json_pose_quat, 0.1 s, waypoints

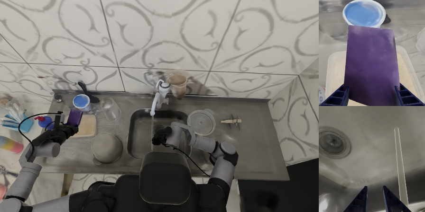R 369 27 27, 20 33 -92, -84 54 1, 25. L 395 515 134, 77 -2 -64, -2 -100 0, 58. Camera 0 1 1128, 48 0 -88, 4 -100 2
{"right": {"position": [0.369, 0.027, 0.027], "rotation": [0.172, -0.472, 0.859, 0.100], "gripper": 0.025}, "left": {"position": [0.395, 0.515, 0.134], "rotation": [0.006, 0.906, -0.011, 0.423], "gripper": 0.058}}

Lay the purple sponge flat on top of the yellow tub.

{"right": {"position": [0.384, 0.018, 0.012], "rotation": [0.166, -0.453, 0.871, 0.095], "gripper": 0.024}, "left": {"rotation": [0.008, 0.906, -0.012, 0.423], "gripper": 0.054}}
